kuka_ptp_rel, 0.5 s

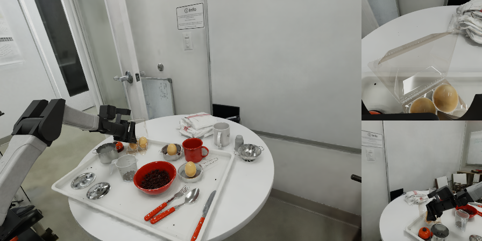R joints 21 153 115 1 12 9, 618 201 61, 80 8 -60, 10 -99 0, 53. Camera 46 -511 560, 74 51 -43, 52 -85 -12

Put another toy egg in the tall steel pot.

PTP_REL {A1 -0.02, A2 -0.08, A3 -0.08, A4 0.02, A5 -0.06, A6 -0.04}
GRIP(53.1)
